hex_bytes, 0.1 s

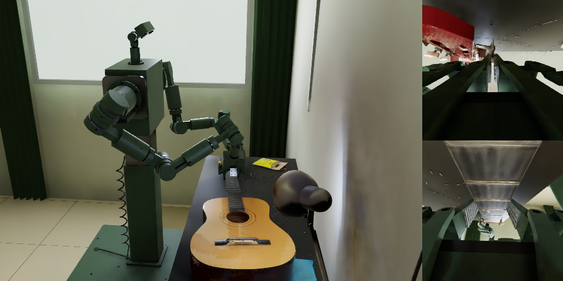R 91 806 1723, -3 77 64, -100 0 -4, 51. L 157 822 1980, 23 18 -96, 95 15 26, 4. Camera 891, 0 34 94, 100 0 0

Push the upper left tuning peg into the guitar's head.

8008008008008008007AD8007F48057F17FD856FFF
